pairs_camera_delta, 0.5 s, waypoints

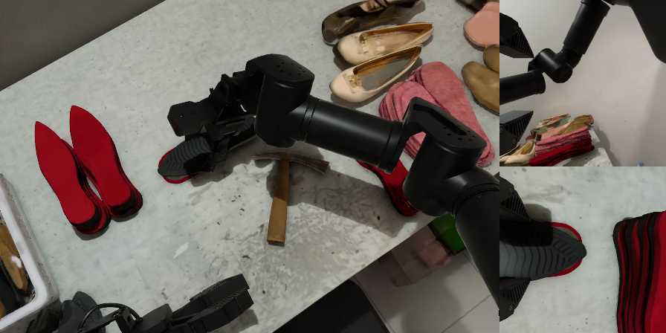R -111 -29 994, -38 46 80, -47 -84 26, 70. L -7 190 709, 89 -45 6, -9 -5 100, 68. Camera 958, 0 -29 -96

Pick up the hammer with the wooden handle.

R: position x=+2 y=-2 z=-3 rotation rx=+0.5 ry=+0.2 rz=+0.1 grip=+32 | L: position x=+0 y=+0 z=+0 rotation rx=+0.1 ry=-0.1 rz=+0.0 grip=-1
